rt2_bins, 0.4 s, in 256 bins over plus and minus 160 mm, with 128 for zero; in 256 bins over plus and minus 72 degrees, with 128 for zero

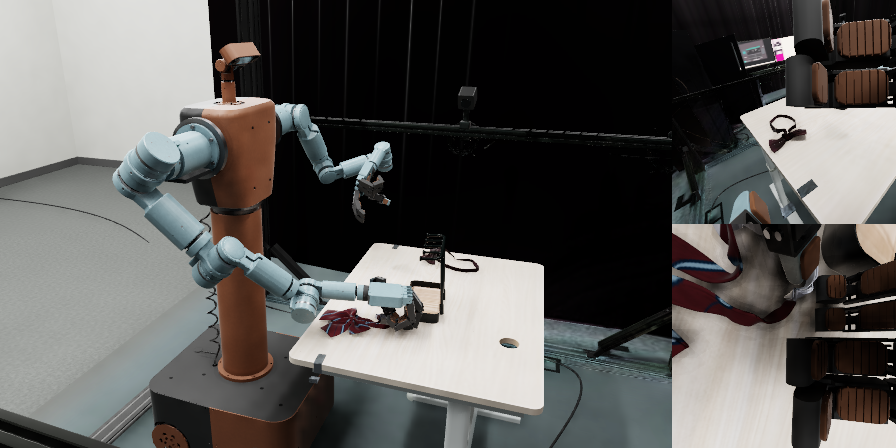R 576 -126 2, 5 2 -100, -98 17 -5, 12, tips -73 -81 101, -70 -101 105, -48 -112 104, -14 -82 62, 5 -92 54. L 353 428 152, 92 2 -39, 1 -100 -3, 147, tips -81 47 121, -118 210 87, -92 222 82, -12 82 61, 8 92 53. Camera 851 -1410 766, -32 88 -34, 94 34 0

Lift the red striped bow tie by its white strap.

0 128 129 128 129 128 128 246 129 128 127 128 128 128 129 132 126 128 128 128 128 128 128 128 128 128 128 128 128 1 128 128 128 128 128 128 128 128 128 128 128 128 128 128 128
